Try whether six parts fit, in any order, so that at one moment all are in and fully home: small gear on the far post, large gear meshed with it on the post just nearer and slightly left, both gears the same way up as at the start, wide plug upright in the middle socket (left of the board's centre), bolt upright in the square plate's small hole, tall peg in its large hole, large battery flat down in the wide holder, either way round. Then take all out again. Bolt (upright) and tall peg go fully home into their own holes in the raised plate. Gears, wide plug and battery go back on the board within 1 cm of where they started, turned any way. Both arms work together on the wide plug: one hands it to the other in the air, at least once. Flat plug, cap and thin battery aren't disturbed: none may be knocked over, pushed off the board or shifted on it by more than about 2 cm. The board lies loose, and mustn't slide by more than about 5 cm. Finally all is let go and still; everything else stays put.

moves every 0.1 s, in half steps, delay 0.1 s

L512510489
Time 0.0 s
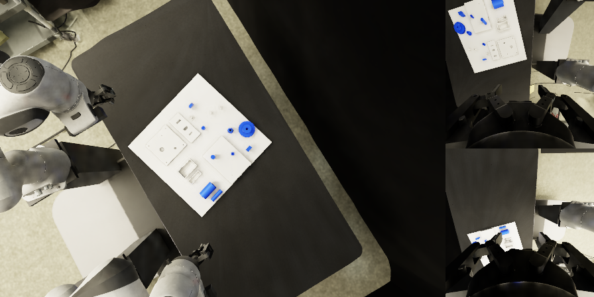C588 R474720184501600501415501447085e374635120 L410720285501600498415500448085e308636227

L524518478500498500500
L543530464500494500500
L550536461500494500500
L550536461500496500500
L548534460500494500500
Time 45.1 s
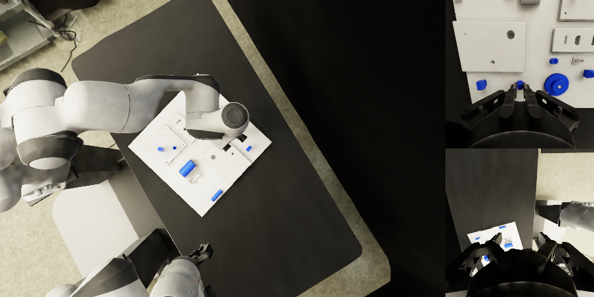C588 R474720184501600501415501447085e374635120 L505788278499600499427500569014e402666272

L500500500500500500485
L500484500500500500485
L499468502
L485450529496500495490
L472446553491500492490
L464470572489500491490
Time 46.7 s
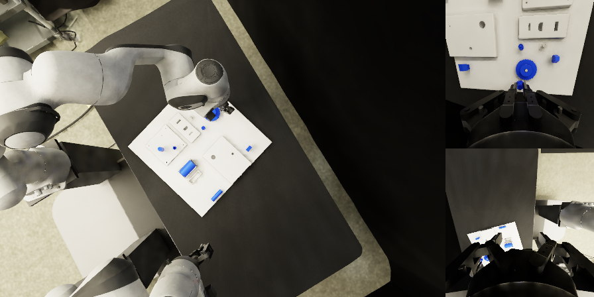C588 R474720184501600501415501447085e374635120 L496782299507599491427511568014e392659281

L498504506
L498506511
L498502506
hold
hold
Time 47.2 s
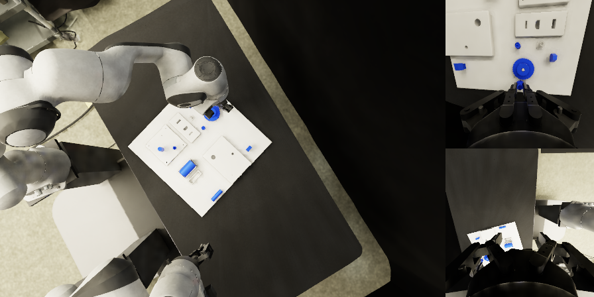C588 R474720184501600501415501447085e374635120 L495783300507599491428512568014e391659282

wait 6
L500504500
L501506498
L501506498
L503506499499498502490
L503504499
L504504498
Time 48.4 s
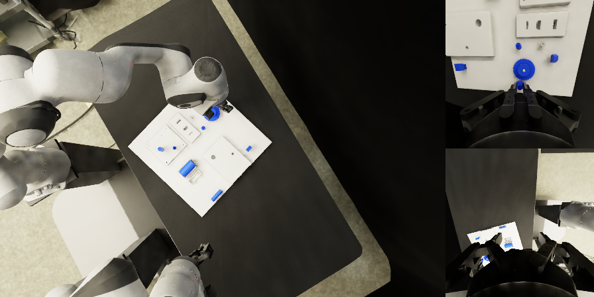C588 R474720184501600501415501447085e374635120 L495783300507599490427512568014e392659282

L504502498
L504502498
L504504501506498506490
L504508501509496511490
L506508499513498513490
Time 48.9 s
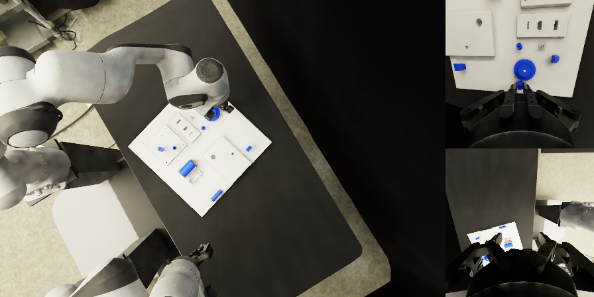C588 R474720184501600501415501447085e374635120 L495784299505600492426509567014e393660282

L504508501513498513490
L502508501507498507490
L502506501
hold
hold
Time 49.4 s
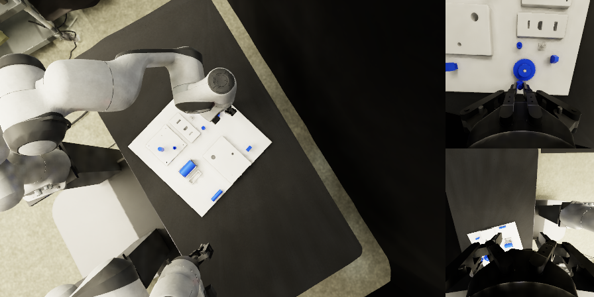C588 R474720184501600501415501447085e374635120 L496785299498600498425500566014e396662278

hold
hold
L502506501
L502512501
L502512501
L502508501
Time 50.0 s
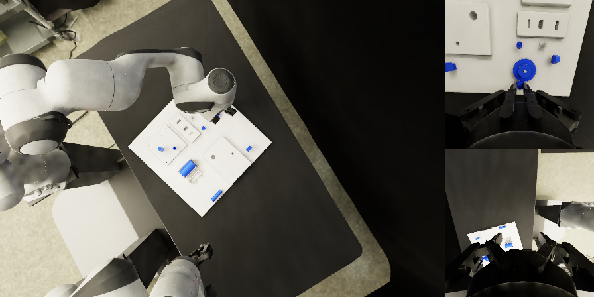C588 R474720184501600501415501447085e374635120 L496786299499600498425500566014e396662279

L502504501
hold
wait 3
L500506500
L500512500
L500512500500500500514
